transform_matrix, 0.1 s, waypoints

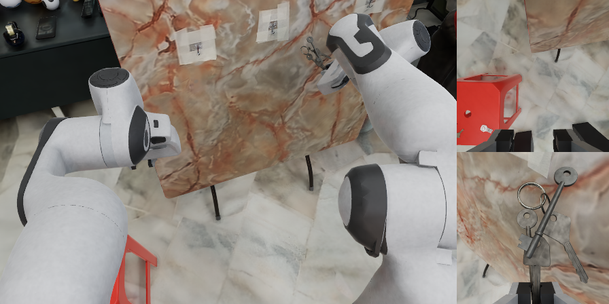R 620 -461 396, 59 26 -76, 56 -81 16, 7. L 502 97 355, -1 1 -100, -15 -99 -1, 32. Camera 10 38 1061, 54 -18 -83, -32 -95 0
right matrix: 0.574 0.564 0.593 0.620 0.524 -0.810 0.263 -0.461 0.629 0.160 -0.761 0.396; gripper: 0.007
left matrix: 0.989 -0.150 -0.012 0.502 -0.150 -0.989 0.008 0.097 -0.013 -0.006 -1.000 0.355; gripper: 0.032

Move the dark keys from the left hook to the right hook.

right matrix: 0.546 0.475 0.690 0.628 0.430 -0.866 0.256 -0.480 0.719 0.157 -0.677 0.398; gripper: 0.004
left matrix: 0.950 -0.311 0.000 0.491 -0.311 -0.950 -0.005 0.127 0.001 0.004 -1.000 0.340
